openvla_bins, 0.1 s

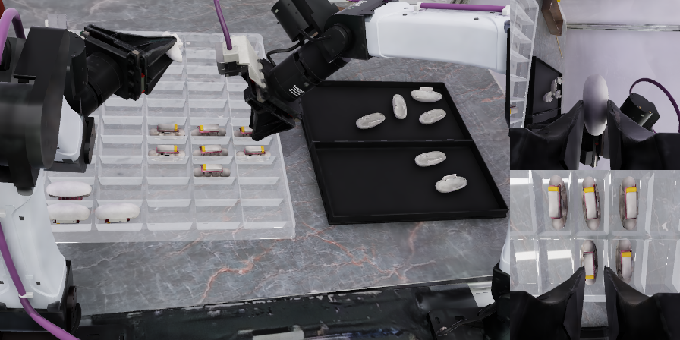R 0 -68 888, -72 47 51, -12 -81 58, 21. L -131 -176 810, 44 -64 63, 15 -64 -75, 22. Camera 713, 16 -62 -77

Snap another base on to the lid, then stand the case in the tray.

128 131 131 128 128 125 57 128 128 128 128 128 128 0
